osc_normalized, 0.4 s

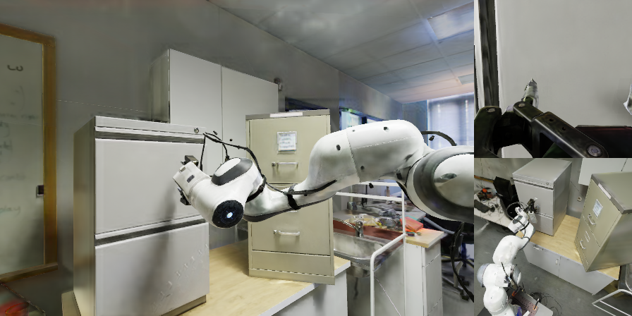R 785 209 506, 97 -9 21, 21 3 -98, 88. Camera 36 510 545, 82 -58 2, -58 -82 -2

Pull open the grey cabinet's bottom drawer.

[0.003, -0.001, -0.369, 0.000, 0.000, 0.000, -1.00]
